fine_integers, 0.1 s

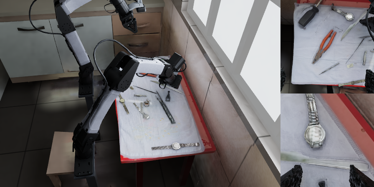R 464 112 54, 34 49 -80, 82 -57 0, 56. L 280 277 313, 48 0 -88, 2 -100 1, 94. Camera 149 -784 884, 11 71 -70, 99 -15 1
46364,11245,5372,-24250,-12614,-7959,5643,28000,27705,31283,30372,324,7673,9400

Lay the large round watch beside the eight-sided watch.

47575,13937,6505,-23114,-13268,-9040,5732,27991,27696,31289,30368,322,7674,9400
